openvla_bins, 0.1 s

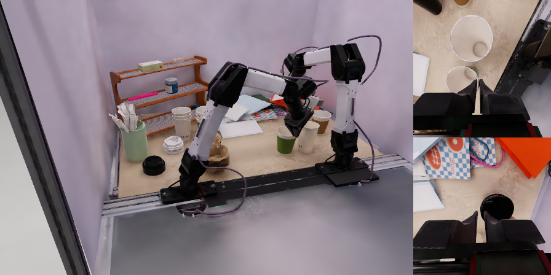R 421 -164 1408, 0 58 82, 98 -15 10, 15. L 368 -19 1166, 45 51 73, 57 46 -68, 5. Camera 675, -1 -87 -49

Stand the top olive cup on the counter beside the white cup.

128 130 128 127 128 128 43 128 128 128 128 128 128 6
